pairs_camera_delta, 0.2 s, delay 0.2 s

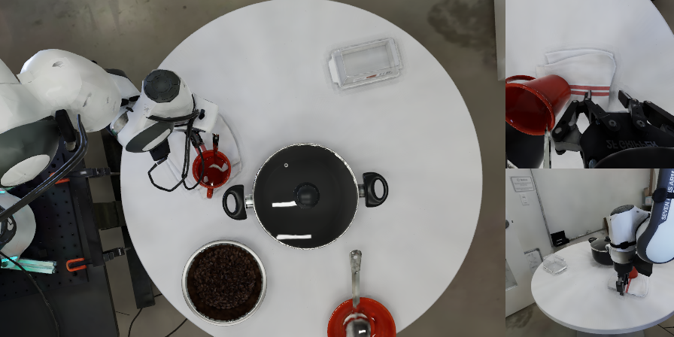R -152 -100 1374, 5 17 98, -47 -87 18, 61. Camera 1386, 1 -7 -100

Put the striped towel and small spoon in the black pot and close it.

position x=+1 y=-1 z=+8 rotation rx=+0.5 ry=-0.5 rz=+0.7 grip=-53
